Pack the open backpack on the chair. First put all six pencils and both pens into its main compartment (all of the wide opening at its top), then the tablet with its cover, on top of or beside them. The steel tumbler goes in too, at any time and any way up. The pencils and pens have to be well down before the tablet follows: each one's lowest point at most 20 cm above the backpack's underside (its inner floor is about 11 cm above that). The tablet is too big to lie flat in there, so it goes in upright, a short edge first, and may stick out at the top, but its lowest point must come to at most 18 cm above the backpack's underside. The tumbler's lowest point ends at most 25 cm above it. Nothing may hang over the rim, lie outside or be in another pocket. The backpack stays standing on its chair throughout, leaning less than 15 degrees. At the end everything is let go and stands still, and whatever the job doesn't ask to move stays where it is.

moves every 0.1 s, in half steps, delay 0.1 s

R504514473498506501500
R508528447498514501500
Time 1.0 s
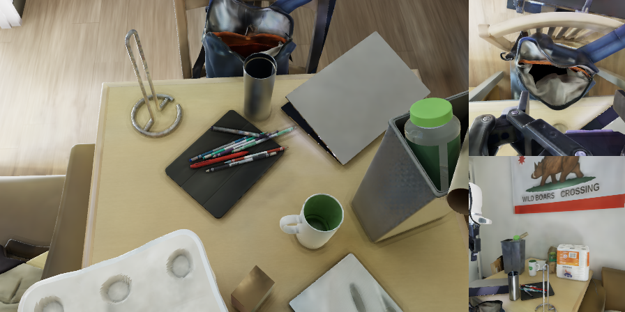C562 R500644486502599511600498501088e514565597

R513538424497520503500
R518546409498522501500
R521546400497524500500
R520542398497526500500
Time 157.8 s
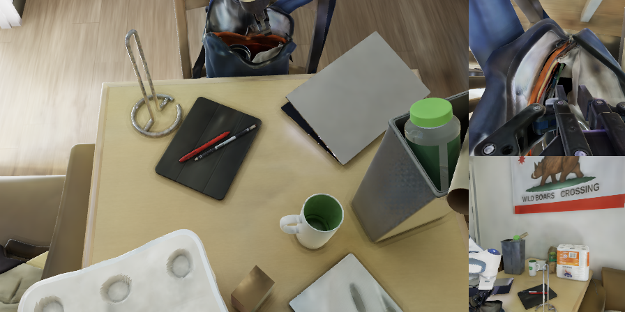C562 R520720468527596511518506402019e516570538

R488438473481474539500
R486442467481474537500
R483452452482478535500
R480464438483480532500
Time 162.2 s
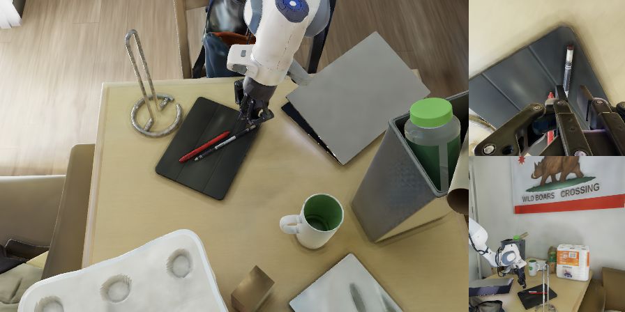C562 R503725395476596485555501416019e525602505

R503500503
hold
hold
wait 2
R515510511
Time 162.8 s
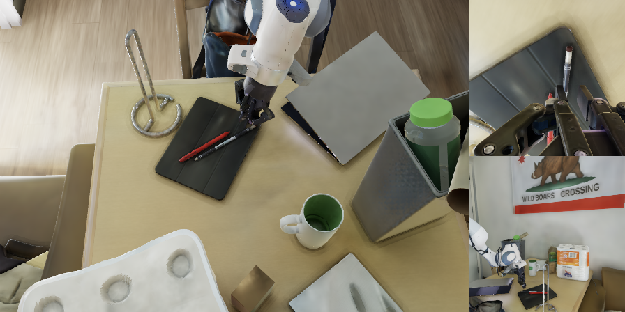C562 R503725395476596486554501416019e525602505

R525520518
R531524521
R524530516
R513532510
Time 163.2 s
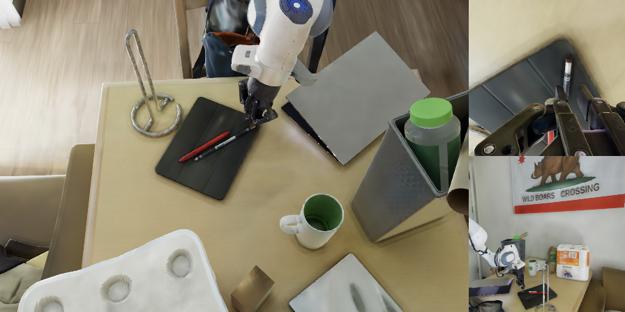C562 R506727397477596487554501416019e525602505

R505528503
R502526499
R500524497
R502520496
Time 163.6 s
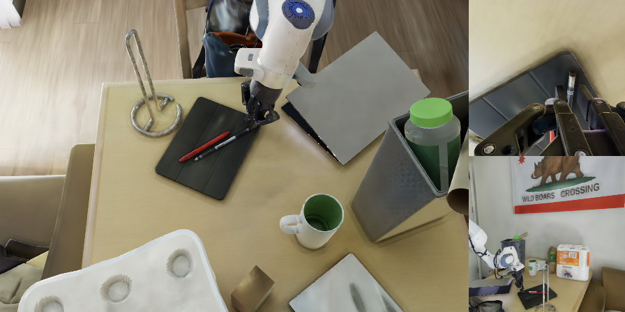C562 R507731398477596488554502416019e526604504

R503518495
R502518493
R502516493
R504514492494498499500
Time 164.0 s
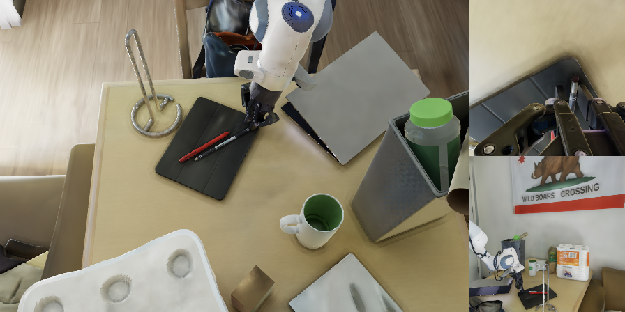C562 R507734399476596488554503416019e526605504

R504510492494498499500
R502508490
R502504490
R502504490
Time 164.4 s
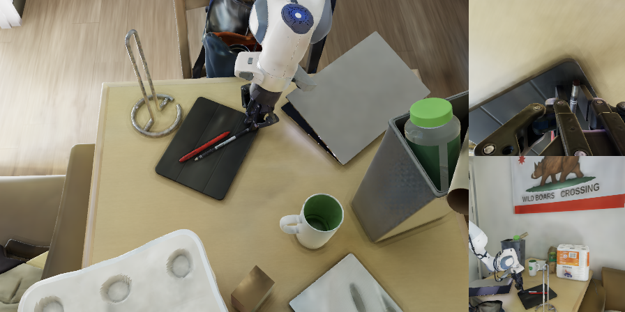C562 R507735399476596488554502416019e526606503

R502504490
R502504490
R502504493
R500504497
hold
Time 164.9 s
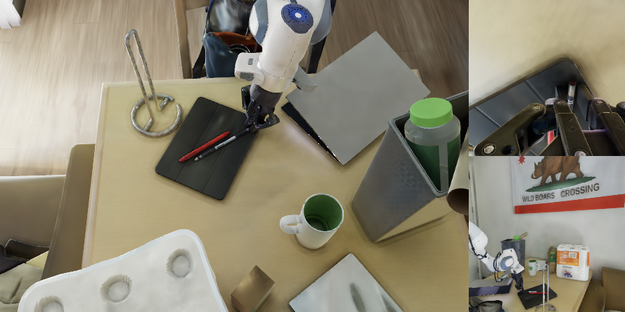C562 R507735398477596486554501416019e527606503

hold
hold
R498500501500502500481
R498500501500502500481
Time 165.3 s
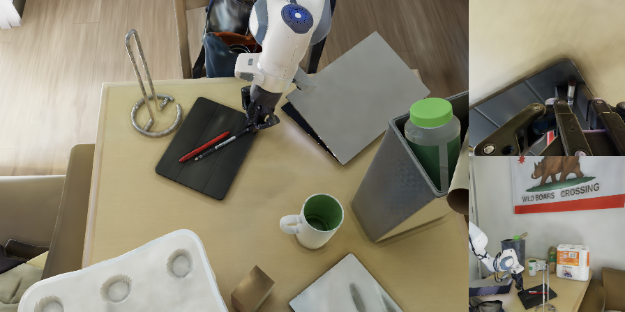C562 R507735398477596486554501416019e527606503

R501500502500502500484
R503500503500500500493
R503500503500500500494
R503500503500500500494
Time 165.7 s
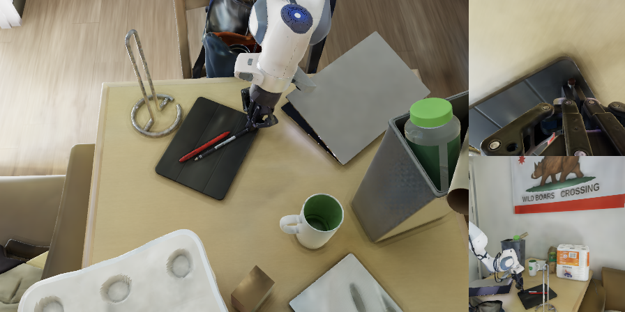C562 R507735398477596485554500416006e527606503

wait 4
R501482502
R501464502
R503434513502502499494
R504406523506506498494
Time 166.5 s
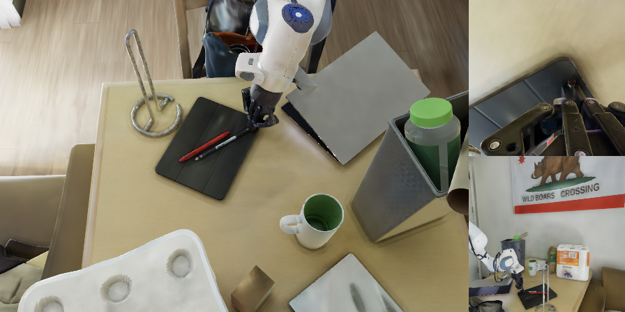C562 R507734397476596485554500416006e527605504

R508402553512512495494
R512410581518518493494
R516422601519522492494
R513444588516518492494
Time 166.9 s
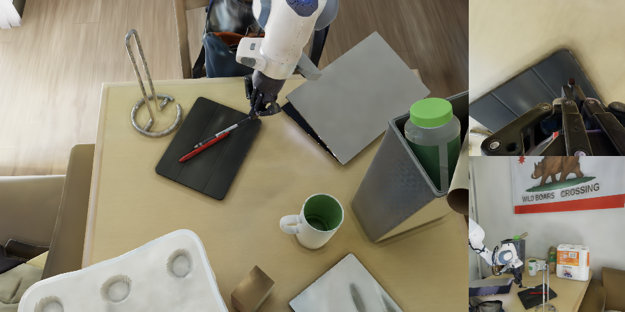C562 R509723401478597489550502413006e527598508

R513448591516520492494
R511448595518522493494
R512444602519524492494
R511448585515518493494
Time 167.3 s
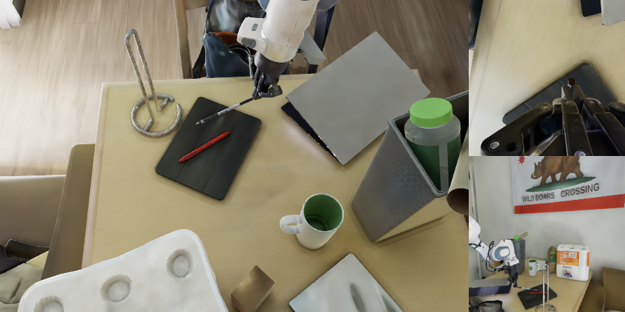C562 R511719411481598497542505410006e527591513

R512444586515518493494
R513442591516520492494
R515438599519524492494
R512446581515520493494
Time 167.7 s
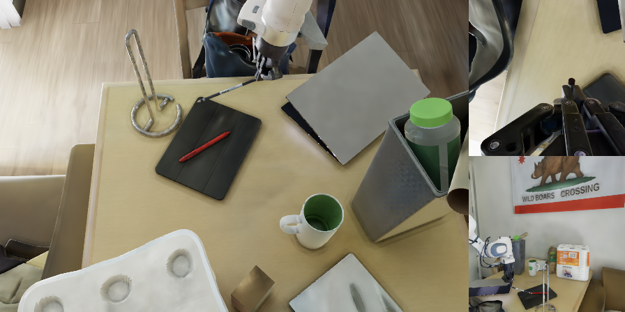C562 R513713423485599506533511406006e526584519

R512442584515520493494
R514442589516520492494
R514440595519522492494
R512444581515518493494
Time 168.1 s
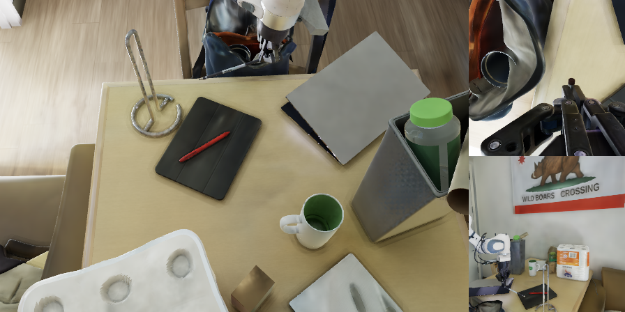C562 R515707434490598515524517404006e524579525

R510448572513518494494
R510454565511516494494
R509458560511514494494
R508462553509512495494
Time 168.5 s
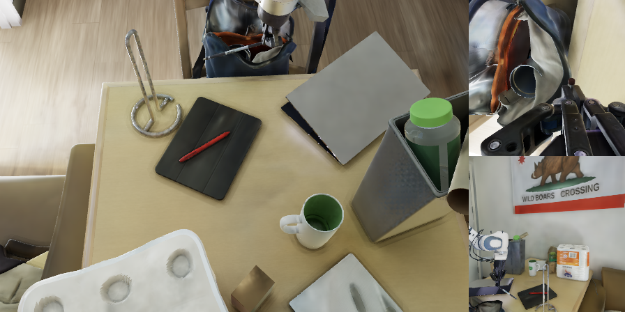C562 R517703442494598521517522404006e523575530

R504464546509510498494
R503466539507508499494
R502468534506508498494
R503470532506506498494
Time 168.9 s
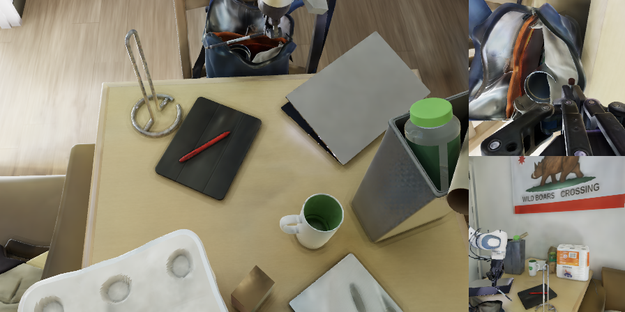C562 R518700449497597524513525404006e521573534

R501470530506506498494
R501470530506506498494
R502472524504506499494
R500474518504504499494
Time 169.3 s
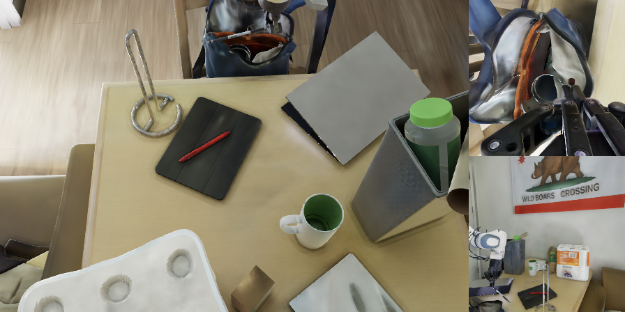C562 R519699451498597526511526404006e521572536

R499476514
R499478511
R498480510
R498480510
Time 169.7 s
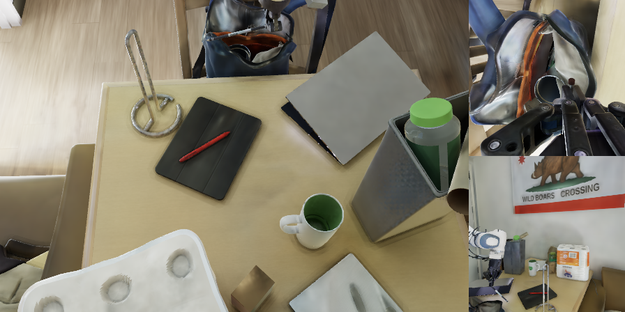C562 R519699452499596527511527404006e520571536

R498480507
R498484504
R498492501
hold
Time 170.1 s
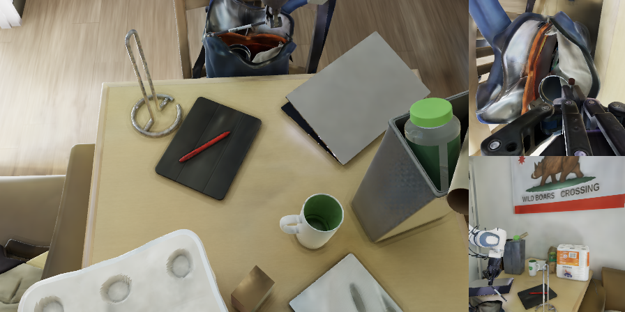C562 R519696453500596528510528404006e520571538

R497504500
R497504500
R497504500
R497504500
R496504498
R497504497
R497504497
R497504497
R497502497
R497502497
R497502497
R499500496
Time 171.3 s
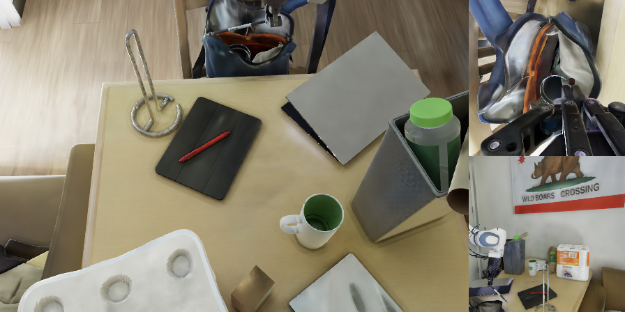C562 R519696454499596528510528405006e520570538

R499500496
R499500496
R499500496
R506498526502506499494
R512496555505510496494
R519496583509514495494
R525504602509514492494
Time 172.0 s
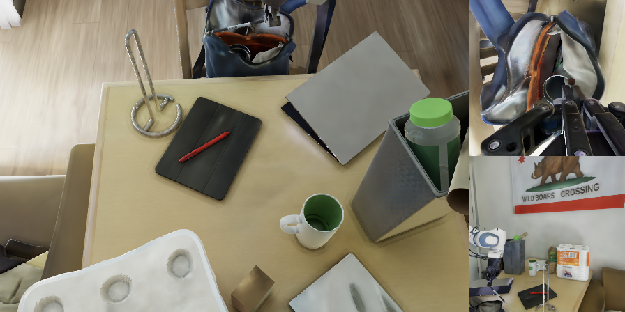C562 R519697456499596529507529405006e520570539

R529512611507514489494
R532518611505512488494
R530540592499512483494
R526560572492512478494
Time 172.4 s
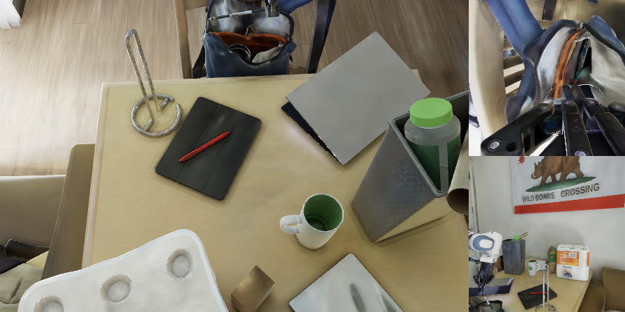C562 R520699468501594534503534406006e518568543

R520566556489510478494
R511576538488508476494
R504582523485506473494
R499592511485504473494
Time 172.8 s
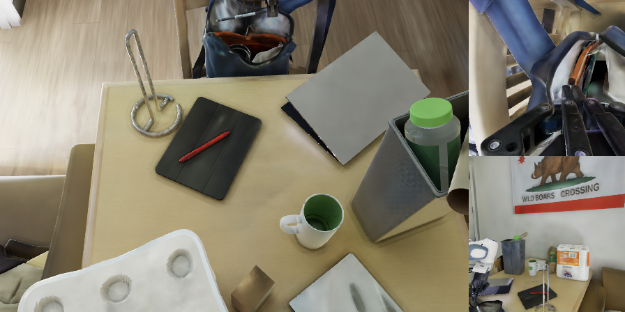C562 R523709476509594532500532405006e517567544

R495576507489502478494
R494580502488502479494
R497584500486502477494
R496594498485504476494
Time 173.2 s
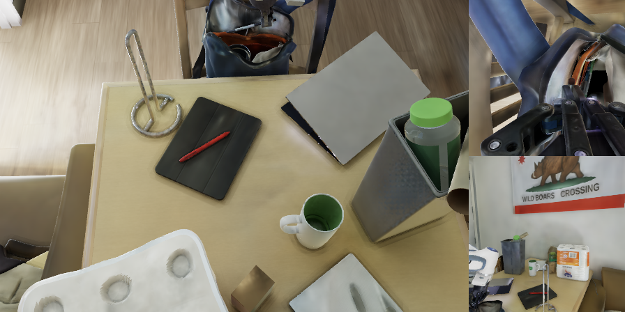C562 R522722477521594526500526404006e518571537

R493578501488502482494
R492582499489502483494
R493584495489502483494
R497586490488502482494
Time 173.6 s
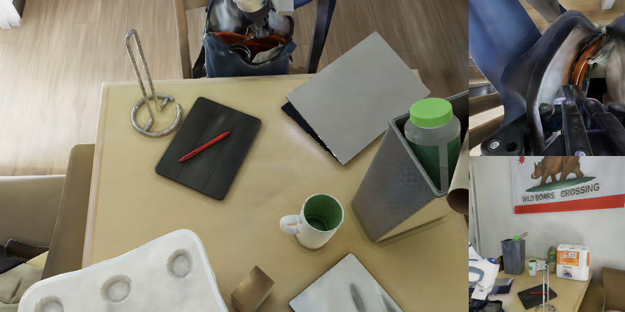C562 R522734478530593521500522402006e518576528

R494576489489502486494
R494570487490500490494
R496560485492500494494
R499552486493500495494
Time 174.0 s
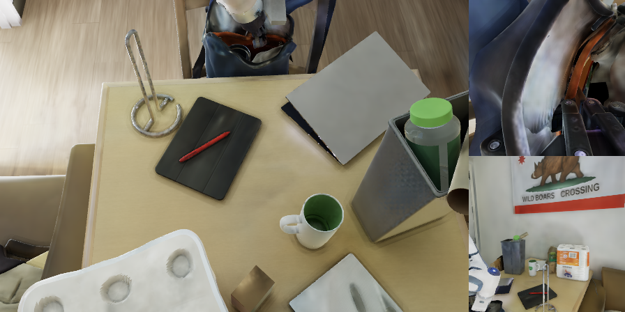C562 R521744478535592518501519402006e516582520

R499544486495500497494
R497538487493500498494
R497532487493500498494
R497528490493500498494
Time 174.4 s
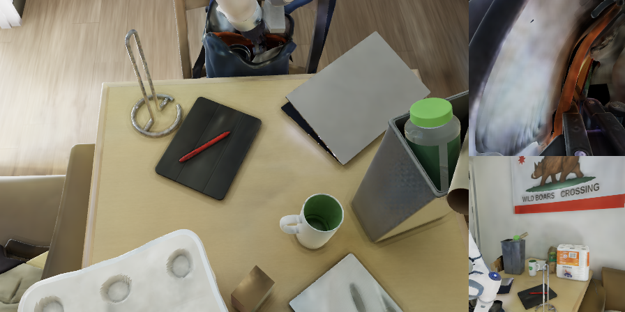C562 R522750478536592518501519402006e516587515

R495524491495502497494
R495524491495502497494
R495522491493502498494
R494518492493500498494
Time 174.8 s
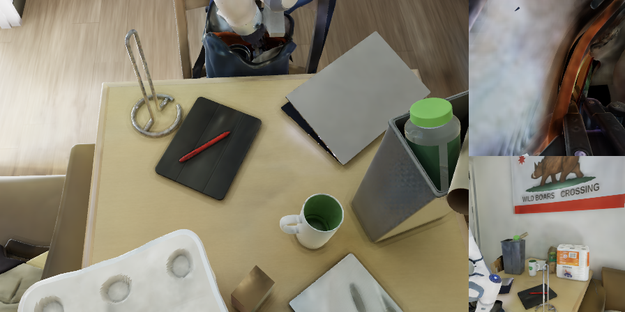C562 R522753477536591518501519402006e516589513

R495512494493500498494
R495506494493500498494
R495504494493500498494
R495502494493500498494
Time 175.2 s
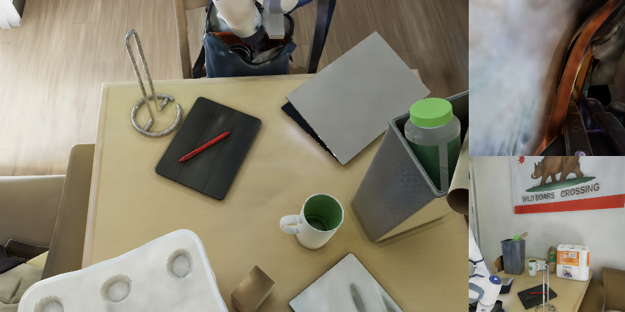C562 R522755477536591518501519402006e516591512

R495502494493502498494
R495502497
R496502498
hold
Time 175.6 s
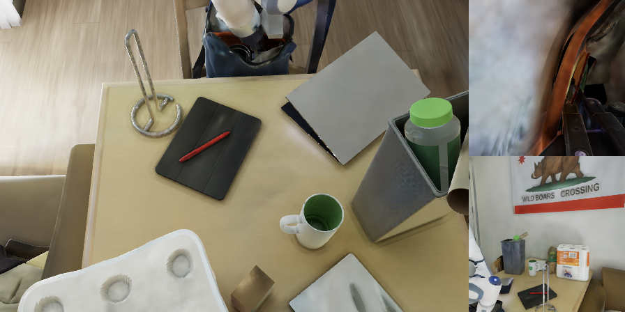C562 R521755476537592515500516401006e515591512

hold
hold
hold
hold
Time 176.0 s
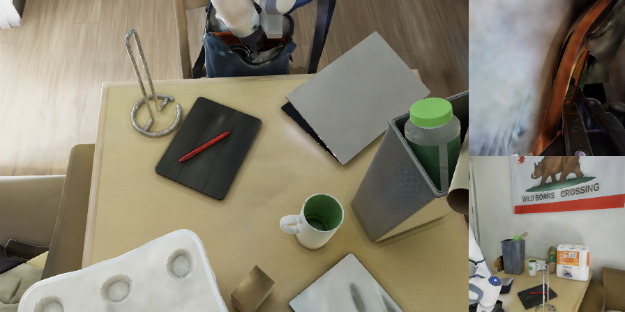C562 R521756476537592515500516401006e514591512

hold
hold
R500498503501500502514
R500498503501500502513
R500498503501500502512
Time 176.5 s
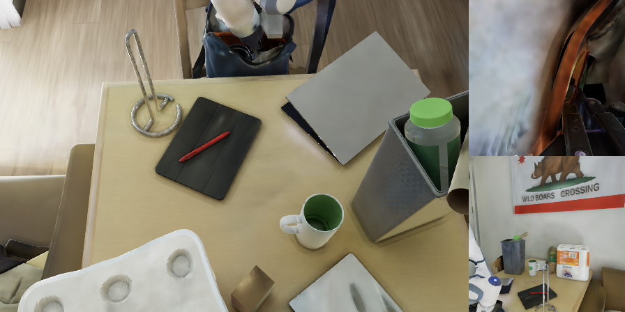C562 R521756476537592515501516401011e514591512

hold
hold
hold
hold
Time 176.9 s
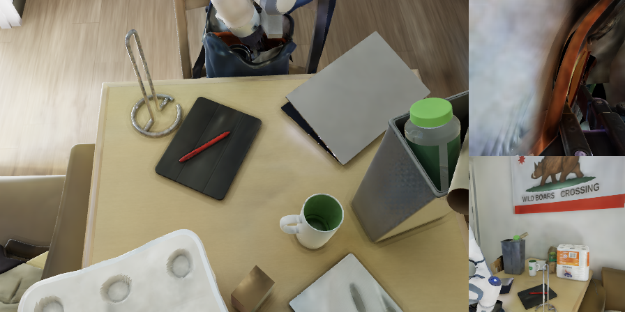C562 R521756476537592515501516401019e515591512

hold
hold
hold
hold
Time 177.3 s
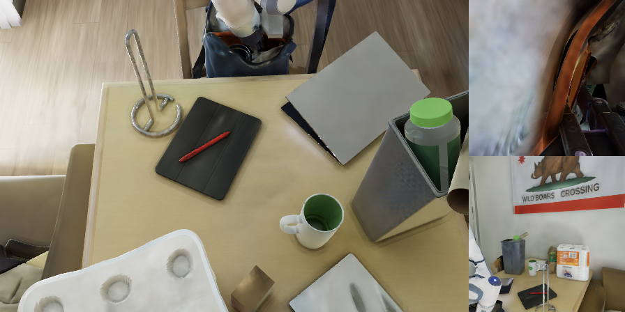C562 R521756476537592515501516401019e515591512

R494454499
R493408498
R492368496
R499342498500498497500
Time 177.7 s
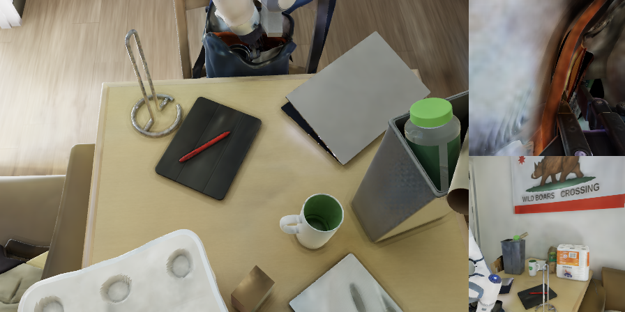C562 R520754476535592515500516401019e515589513

R500344500497494503500
R503360503495490509500
R504388502491484518500
R507412499489478525500
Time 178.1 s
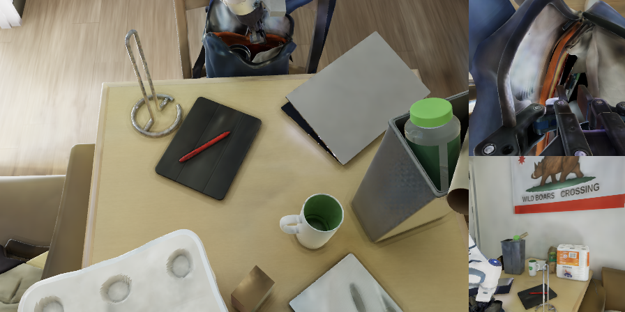C562 R518733472532594513502513401019e516576528

R504430492486476530500
R500440484482474535500
R496444480481474537500
R495446478481474537500
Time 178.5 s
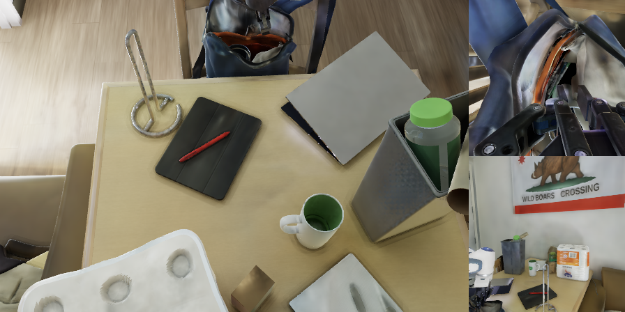C562 R519721470513599509514507401019e517569540

R494446477481474537500
R492446475481474537500
R487448469480474535500
R484452462481476534500
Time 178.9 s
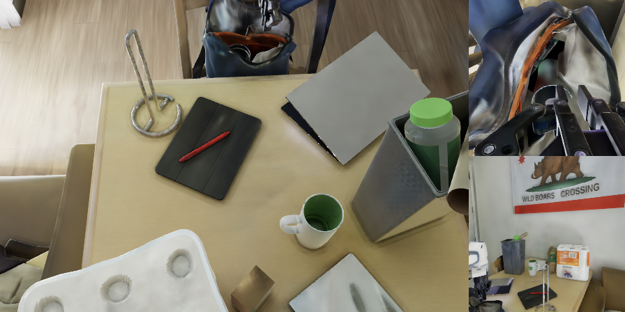C562 R518714465492600500527502404019e518566547

R476462449483478530500
R470472436485480528500
R462484417488482526500
R458494402489484525500
